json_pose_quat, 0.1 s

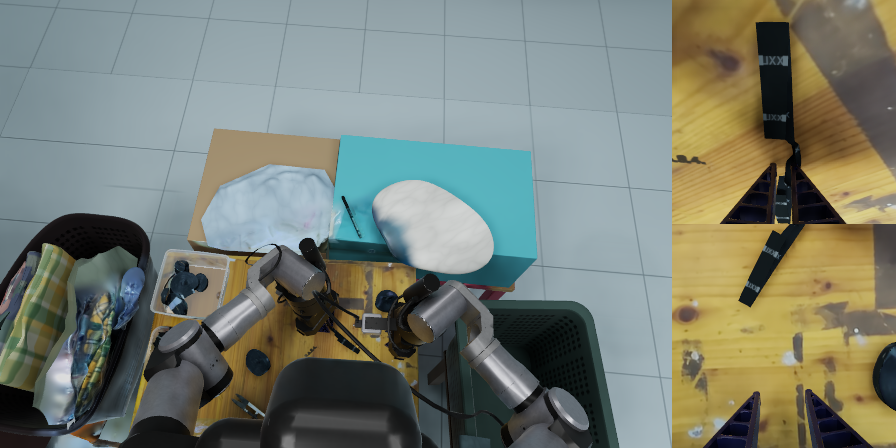R 327 -128 55, 0 34 -94, 100 0 0, 30. L 353 14 13, -14 -22 -97, 84 -55 0, 12. Camera 45 -21 1286, 42 2 -91, 6 -100 0
{"right": {"position": [0.327, -0.128, 0.055], "rotation": [0.124, -0.695, -0.697, -0.122], "gripper": 0.030}, "left": {"position": [0.353, 0.014, 0.013], "rotation": [0.062, 0.872, 0.471, -0.115], "gripper": 0.012}}

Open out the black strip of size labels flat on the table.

{"right": {"position": [0.326, -0.128, 0.055], "rotation": [0.124, -0.695, -0.698, -0.121]}, "left": {"position": [0.352, 0.015, 0.041], "rotation": [0.067, 0.849, 0.512, -0.112], "gripper": 0.000}}
